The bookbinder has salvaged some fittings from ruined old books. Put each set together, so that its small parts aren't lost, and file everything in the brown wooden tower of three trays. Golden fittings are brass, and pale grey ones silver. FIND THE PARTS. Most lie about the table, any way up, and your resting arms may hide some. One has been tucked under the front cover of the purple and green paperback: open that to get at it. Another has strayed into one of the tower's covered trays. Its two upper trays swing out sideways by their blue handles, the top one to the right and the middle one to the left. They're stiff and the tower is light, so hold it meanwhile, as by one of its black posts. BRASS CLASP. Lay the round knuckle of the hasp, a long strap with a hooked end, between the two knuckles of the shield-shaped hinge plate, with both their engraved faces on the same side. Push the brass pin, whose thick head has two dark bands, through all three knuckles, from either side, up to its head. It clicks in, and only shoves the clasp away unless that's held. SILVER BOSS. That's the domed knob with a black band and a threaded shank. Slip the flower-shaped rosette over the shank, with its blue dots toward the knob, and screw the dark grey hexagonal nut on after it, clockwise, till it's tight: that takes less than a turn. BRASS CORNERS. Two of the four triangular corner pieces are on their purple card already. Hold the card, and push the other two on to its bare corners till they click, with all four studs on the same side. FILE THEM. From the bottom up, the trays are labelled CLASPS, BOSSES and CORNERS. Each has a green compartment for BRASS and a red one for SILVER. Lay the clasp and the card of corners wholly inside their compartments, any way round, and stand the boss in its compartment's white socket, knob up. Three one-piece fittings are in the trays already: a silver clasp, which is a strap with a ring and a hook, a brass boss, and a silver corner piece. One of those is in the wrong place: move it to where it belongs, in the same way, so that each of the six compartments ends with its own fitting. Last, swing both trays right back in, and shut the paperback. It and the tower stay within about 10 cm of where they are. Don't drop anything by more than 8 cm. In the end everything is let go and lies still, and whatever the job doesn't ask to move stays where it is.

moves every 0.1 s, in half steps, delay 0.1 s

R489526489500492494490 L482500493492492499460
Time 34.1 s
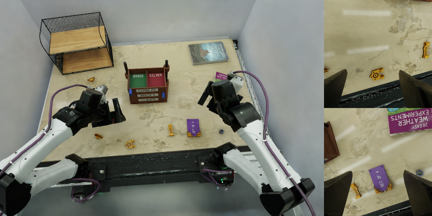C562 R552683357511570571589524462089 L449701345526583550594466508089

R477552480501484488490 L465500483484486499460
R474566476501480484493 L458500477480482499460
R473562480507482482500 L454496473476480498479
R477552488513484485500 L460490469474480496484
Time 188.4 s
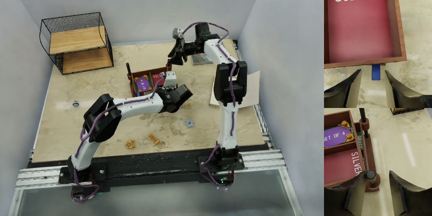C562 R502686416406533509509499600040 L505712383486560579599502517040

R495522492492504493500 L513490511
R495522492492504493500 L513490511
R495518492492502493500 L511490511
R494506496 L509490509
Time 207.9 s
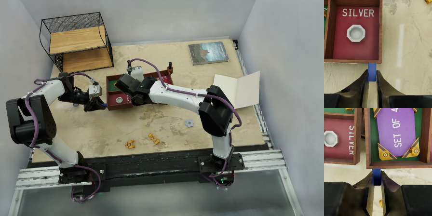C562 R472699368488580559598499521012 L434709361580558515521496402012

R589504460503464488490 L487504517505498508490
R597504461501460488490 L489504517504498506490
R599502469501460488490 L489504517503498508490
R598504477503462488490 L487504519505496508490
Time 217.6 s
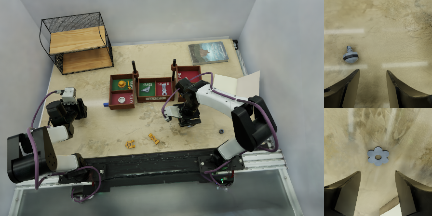C562 R529721346484599497475499597060 L397718372493549587599497510046

L447484514514460507500
L449488512514458505500
L449490512512458505500
L453486511512464505500
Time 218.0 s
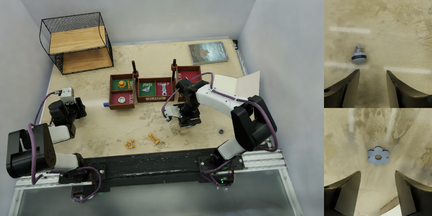C562 R529721346484599497475499597060 L393719373482547586597496522046

L459484509512472507500
L463480509512478507500
L469480508512482507500
L473484508510484507500
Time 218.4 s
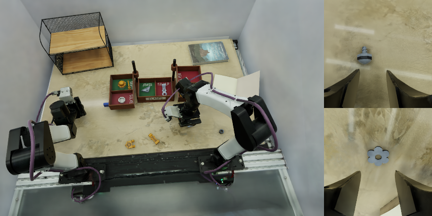C562 R529721346484599497475499597060 L391719373477546586596496528046

L473486506510484507500
L477486506508488507500
L482488505506490504500
L490490503504494502500
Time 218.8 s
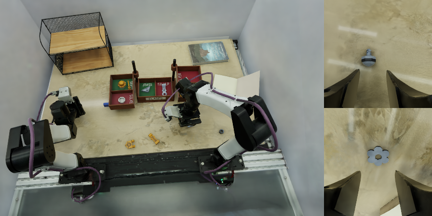C562 R530721346485599497475499597060 L389718374472543586595498533046

L494494504
L498496502
hold
hold
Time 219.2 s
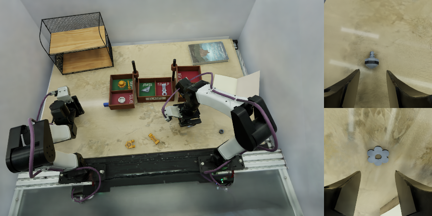C562 R530721346485599497475499597060 L388717374470542585594498534046

hold
R496516500 L493506514
R492530501500502500500 L484514525
R492530501 L484514525
R490532505 L484506531
R487528511506502502500 L486494533510502503500
R487526513506502502500 L487492535512502505500
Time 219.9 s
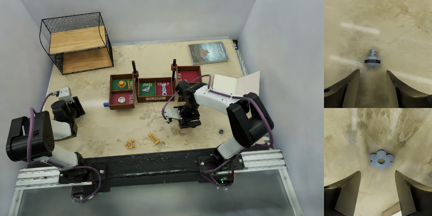C562 R530726345487599495476502597060 L386722376470546584594498535046

R487524511506502502500 L490498529510502503500
R487520511506502504500 L492496524510502503500
R487518509506502504500 L493494520510502503500
R487512507506500504500 L495492520508502503500
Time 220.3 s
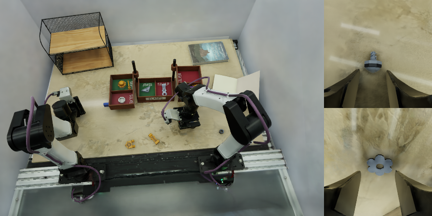C562 R530729345487599495477502597060 L386725377470545584594498535046

R487512507506500504500 L495494516508502503500
R489512507506500504500 L495498514506504502500
R490508505 L495500514506502502500
R490506505 L497500512504502502500
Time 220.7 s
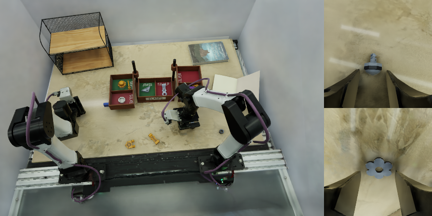C562 R530731345487599496477501597060 L386726378470544584594498535046

R490502505 L497498510
R490502505 L497498508
R490502503 L496498506
R490502503 L496498506
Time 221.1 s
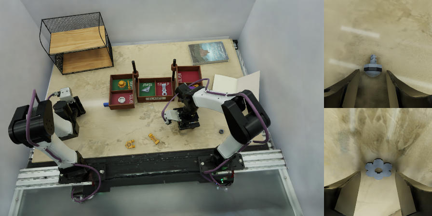C562 R530731346486599497477500597060 L385726378469543585594497535046

R492502503 L496498506
R492500501 L498498506
R494500502 L500498506
L500498504
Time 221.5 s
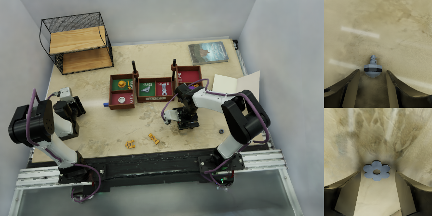C562 R529731346485599498477499597060 L385726379469543585594497535046

hold
hold
hold
R500500500498500500460 L498496502
